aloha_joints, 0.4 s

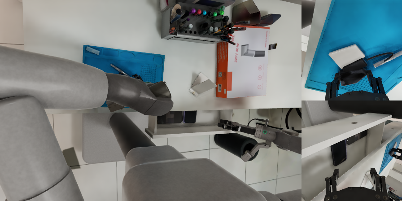R joints -43 109 -46 -95 -71 4 -55, 107 -376 172, 12 71 -70, -1 70 71, 72. L joints -86 20 121 -111 57 -41 -44, 261 14 155, 5 -9 -99, 88 48 0, 61. Camera 294 207 892, -11 -31 -94, 5 -95 31
[-1.497, 0.344, 2.114, -1.940, 0.987, -0.722, -0.761, 0.84, -0.746, 1.896, -0.800, -1.666, -1.233, 0.062, -0.952, 0.99]

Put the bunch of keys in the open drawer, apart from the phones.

[-1.497, 0.343, 2.114, -1.938, 0.987, -0.722, -0.758, 1.00, -0.661, 2.104, -0.893, -1.926, -1.019, 0.053, -0.786, 1.00]
